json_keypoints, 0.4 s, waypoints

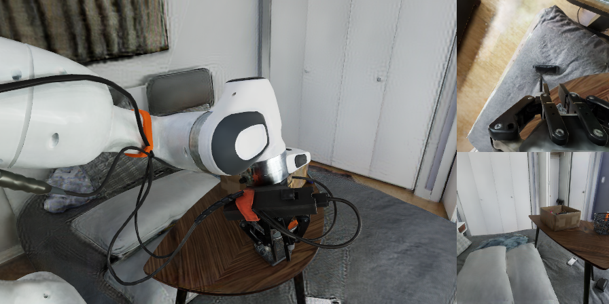R 354 -157 127, -1 -24 -97, -42 88 -22, 22. Camera -56 -337 581, 72 53 -46, 58 -81 -3
{"arm": {"points": [354.8, -127.4, 242.9, 362.6, -175.3, 131.2, 345.0, -138.0, 121.9]}}

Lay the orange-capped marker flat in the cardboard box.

{"arm": {"points": [375.0, -108.0, 278.6, 390.7, -157.3, 168.3, 360.0, -129.9, 159.7]}}
